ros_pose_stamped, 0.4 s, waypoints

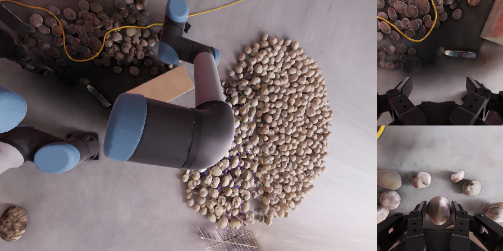R 508 -203 71, -1 0 -100, -57 -82 0, 39. L 324 226 309, 0 -1 -100, -66 -75 1, 85. Camera 153 -123 854, -5 -23 -97, 0 -97 23
right_pose: {position: {x: 0.5081, y: -0.2028, z: 0.0714}, orientation: {x: 0.954, y: -0.301, z: -0.003, w: 0.001}}
right_gripper: {position: 0.0390}
left_pose: {position: {x: 0.3242, y: 0.2257, z: 0.3088}, orientation: {x: 0.936, y: -0.351, z: 0.003, w: 0.007}}
left_gripper: {position: 0.0848}

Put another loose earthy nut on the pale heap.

right_pose: {position: {x: 0.5025, y: -0.3139, z: 0.1314}, orientation: {x: 0.909, y: -0.417, z: 0.000, w: 0.000}}
right_gripper: {position: 0.0000}
left_pose: {position: {x: 0.3243, y: 0.2257, z: 0.3089}, orientation: {x: 0.936, y: -0.351, z: 0.004, w: 0.007}}
left_gripper: {position: 0.0850}
